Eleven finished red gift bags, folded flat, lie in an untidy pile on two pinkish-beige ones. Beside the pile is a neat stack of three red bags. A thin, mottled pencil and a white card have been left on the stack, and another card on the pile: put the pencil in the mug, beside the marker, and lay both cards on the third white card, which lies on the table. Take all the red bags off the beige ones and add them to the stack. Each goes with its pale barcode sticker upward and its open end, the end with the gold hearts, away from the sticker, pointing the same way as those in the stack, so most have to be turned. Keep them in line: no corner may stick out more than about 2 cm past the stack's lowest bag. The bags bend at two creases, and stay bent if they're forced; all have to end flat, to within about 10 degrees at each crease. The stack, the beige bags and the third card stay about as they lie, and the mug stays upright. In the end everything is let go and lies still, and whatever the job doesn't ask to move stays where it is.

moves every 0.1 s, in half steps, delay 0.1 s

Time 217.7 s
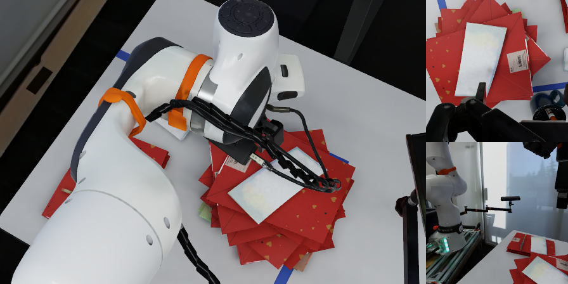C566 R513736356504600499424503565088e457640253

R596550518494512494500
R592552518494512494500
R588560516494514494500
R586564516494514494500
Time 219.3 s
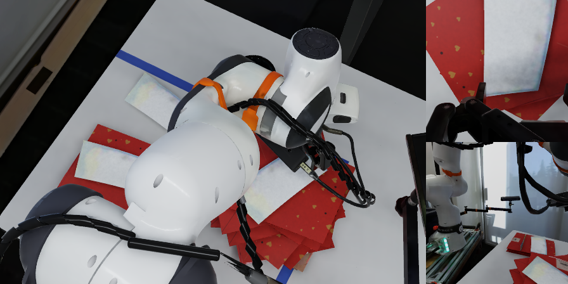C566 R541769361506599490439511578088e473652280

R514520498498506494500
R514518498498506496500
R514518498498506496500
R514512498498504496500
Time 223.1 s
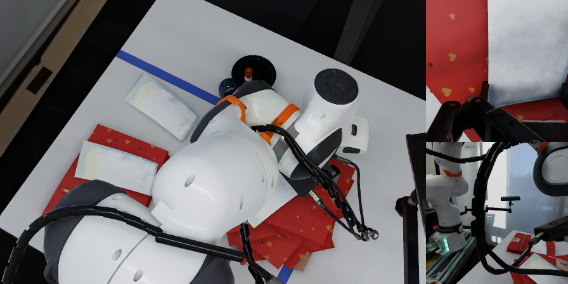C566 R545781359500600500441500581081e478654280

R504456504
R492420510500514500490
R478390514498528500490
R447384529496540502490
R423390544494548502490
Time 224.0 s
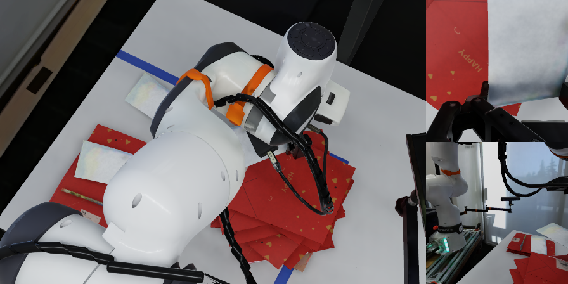C566 R530759369499600504465496593081e469648274

R437492541490538496490
R439494539490536496490
R437500543490538496490
R435506545490538496490
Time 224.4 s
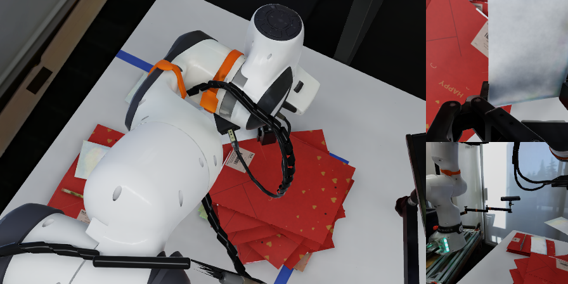C566 R518759376498600504480496598081e466648275

R441512545490536496490
R441522547490536496490
R443534549490538494490
R449538551490536494490
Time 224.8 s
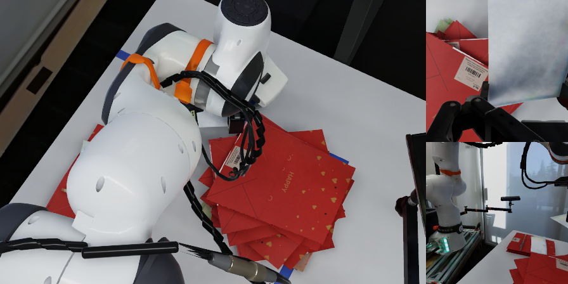C566 R506759381497600503497496600081e464648277

R451548553492538494490
R453556557494538494490
R457558557494536492490
R459568557496536492490
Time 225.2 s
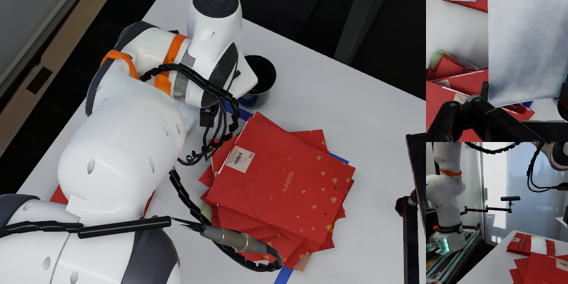C566 R495765386497600502513499599081e462650282

R461574557496538494490
R465576555496536494490
R469582551496538494490
R471588549496538494490
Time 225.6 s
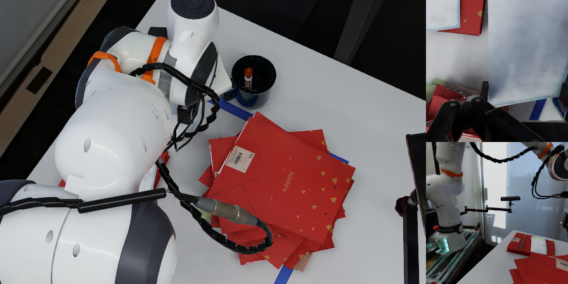C566 R487774392498600501529500596081e461654288

R473588547496536494490
R479596542498538496490
R485598540498538496490
R489596536498536496490
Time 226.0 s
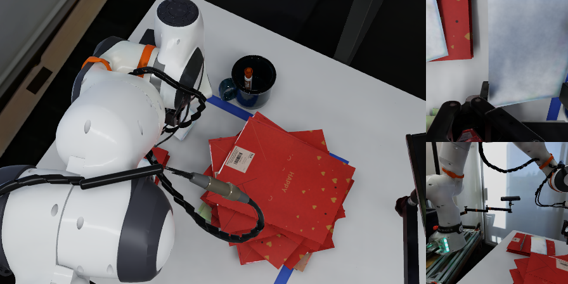C566 R482786395498600501544500590081e460659295

R497574532498528496490
R501564528498524496490
R503554526498522496490
R504550522498522496490
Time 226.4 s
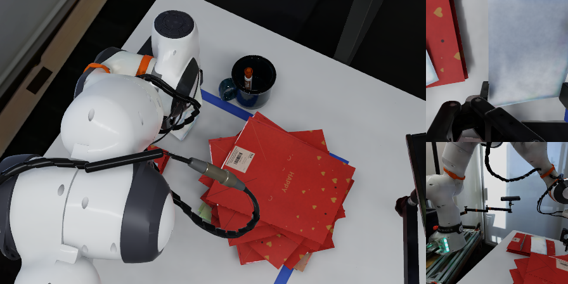C566 R480797397498600501555501584081e459664301

R504548522498520496490
R504544520498516496490
R504540520498514496490
R504536520498514496490
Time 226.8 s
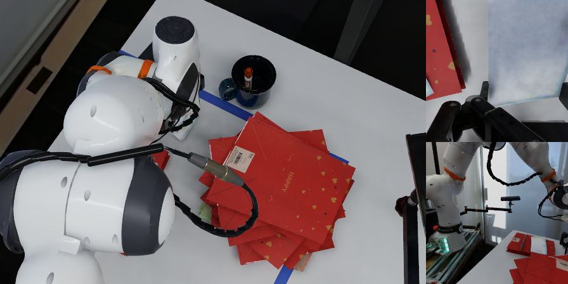C566 R480801397498600500559501580081e459667303

R502534520498514496490
R502534520498514496490
R502532518498512494490
R504528518498510494490
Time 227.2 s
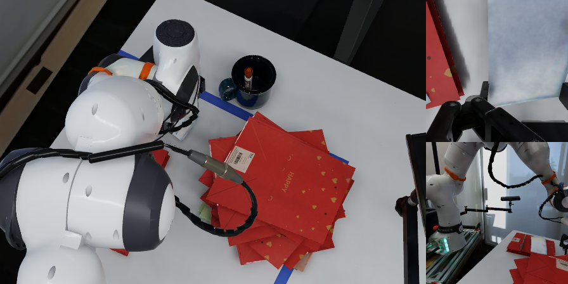C566 R479804398498600500563501578081e459668305

R504522516498508496490
R504518516498506496490
R506516516498506496490
R506516516498506496490
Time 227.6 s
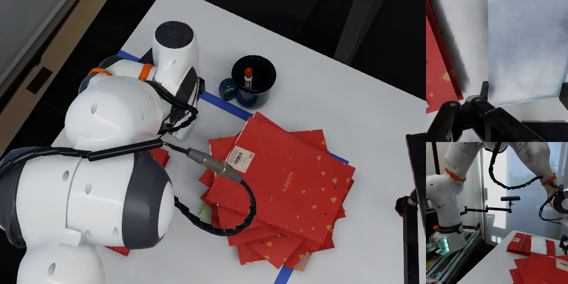C566 R479805398498600500564501577081e458669305

R506516516498506496490
R504514514
R500512508
R500506504
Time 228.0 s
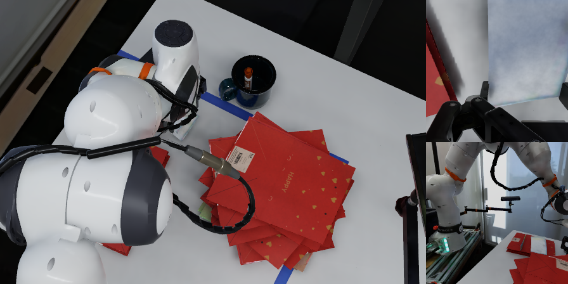C566 R480807400500600500565500576081e458671307

hold
R500496496
R500494494
R500494492
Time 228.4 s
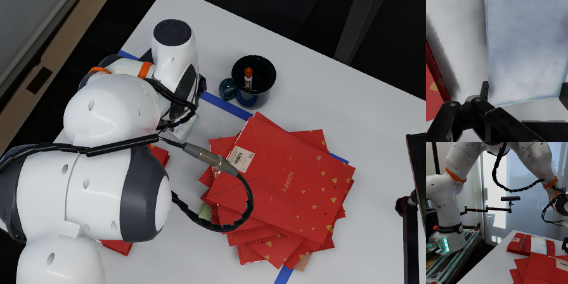C566 R480808401500600500566500575081e457672308

R498496494
R498496494
R498496496
R498494496
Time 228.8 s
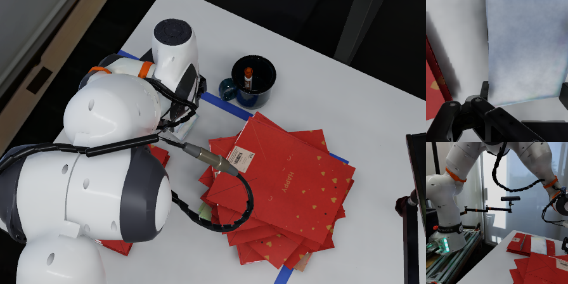C566 R480808400500600499566500575081e457672308

R498494496
R500514496
R500532496
R500540496
R500546498
R500538502
R502528508
R502520512506498500514
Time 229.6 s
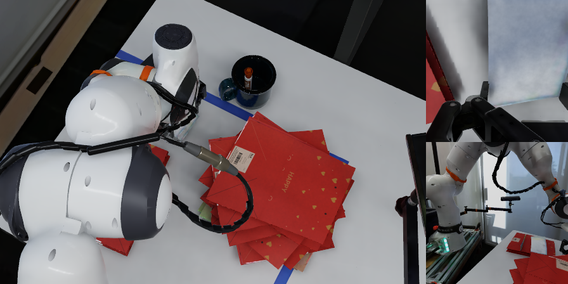C566 R480811398500600497566502575081e457674309

R502516514506498500508
R502516514506498500508
R502516514506498500500
R500514512
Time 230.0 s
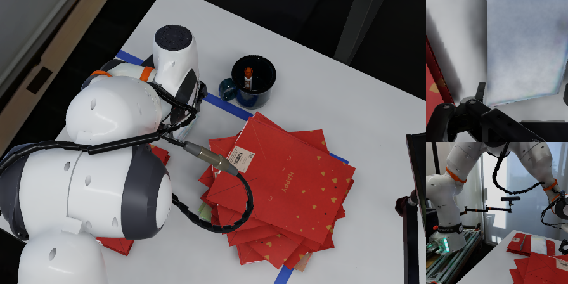C566 R480812399500600498566502575089e457674309

R500512508
R500506506
R502502504
R502498504
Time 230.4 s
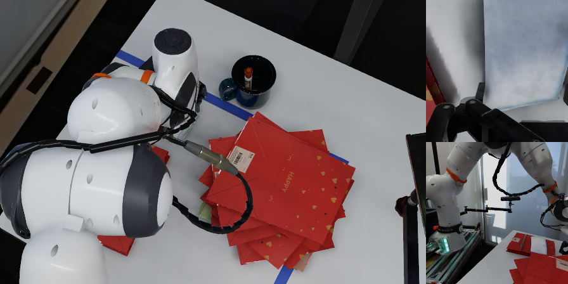C566 R480814400500600500566500575089e458675310

hold
hold
R498488498
R498480496
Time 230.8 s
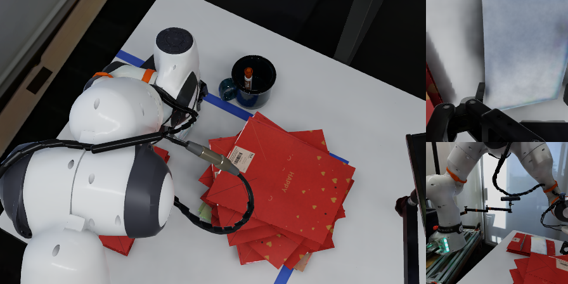C566 R480814400500600500565500576089e458675310

R498460496
R498440494
R490406476496492502500
R483378456490482502500
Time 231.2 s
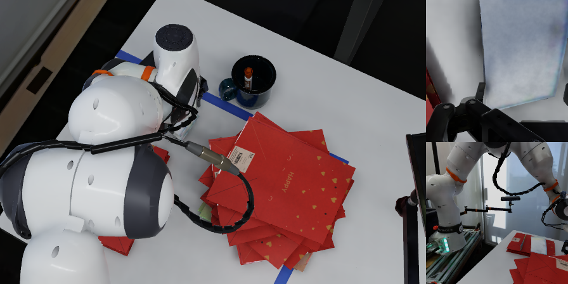C566 R480809402500600502565499576089e458673308

R471384429488476504500
R462400405488474502500
R458424393488476502500
R456450381488476500500
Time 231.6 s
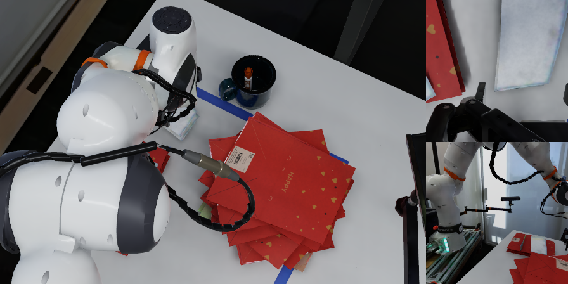C566 R477797398497600499557502582089e457666302

R454466377488476498500
R456474379488478498500
R456484379488476498500
R458492385490476498500
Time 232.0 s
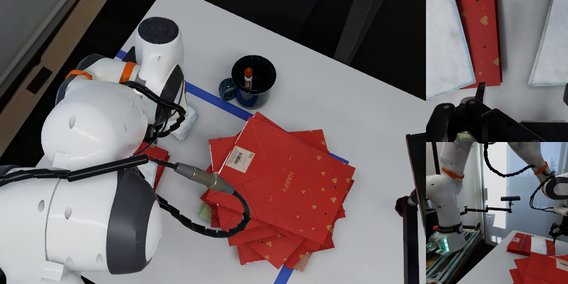C566 R470793386495600494547507588089e456658295

R464496391492478498500
R476496414494484496500
R485502430496486496500
R491508444498486496500
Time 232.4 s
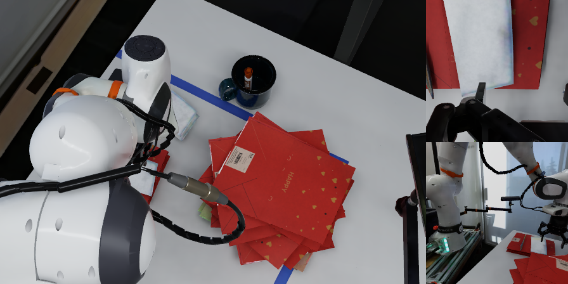C566 R464795374494599489539512591089e455655290

R493512452498488496500
R495512458500488496500
R495510464500490496500
R497508468500492496500
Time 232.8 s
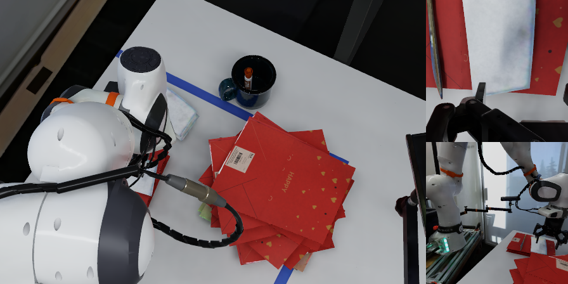C566 R462798369494599488533514593089e454654290

R497506472500492496500
R497506474498492496500
R497506474498492496500
R500506476500494496500
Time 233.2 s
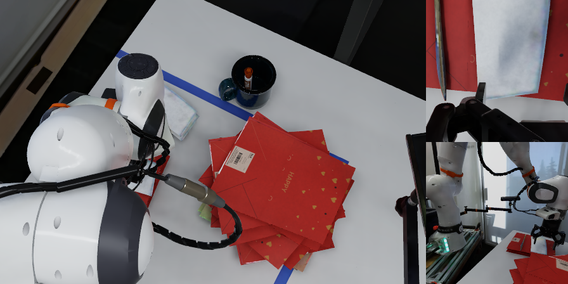C566 R460800367494599487531514594089e454654290

R504504480500496496500
R506500484
R506498486
R506498488
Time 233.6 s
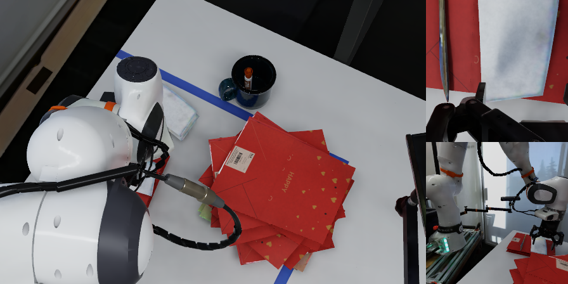C566 R460801366494599487530515594089e454654290

R506498488
R506496488
R504494490
R504492494
R502492496
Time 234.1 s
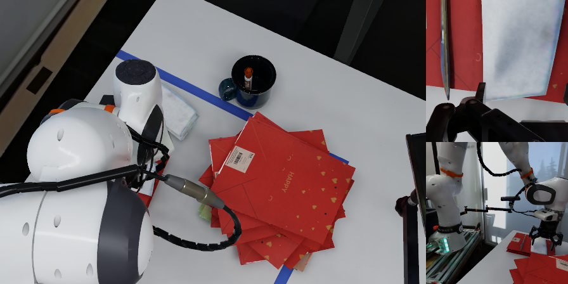C566 R460801365495599486528514595089e454654289

R502492498
R500494498
hold
hold
